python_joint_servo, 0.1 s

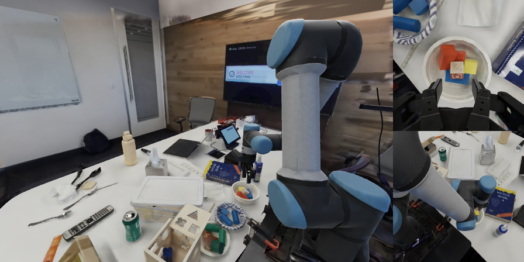R joints -228 -68 135 -153 -91 -98, 362 -203 138, -6 4 -100, 77 -63 -7, 46. Camera 100 526 684, 61 -71 -36, -75 -66 1
arm.servo_j([-3.974, -1.188, 2.359, -2.672, -1.583, -1.715])
arm.gripper.move(0.046)

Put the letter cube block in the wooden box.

arm.servo_j([-3.973, -1.187, 2.361, -2.669, -1.583, -1.715])
